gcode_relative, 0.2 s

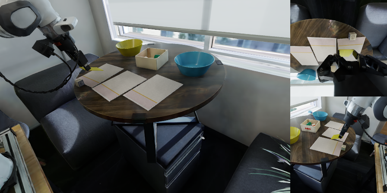R 462 99 96, 30 0 -96, -2 100 0, 59. Camera 232 -584 382, 51 62 -60, 71 -69 -11

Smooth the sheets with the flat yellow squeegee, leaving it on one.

G91 G1 X15.5 Y-14.1 Z-0.2 A0.1 B0.4 C0.0 S18.7
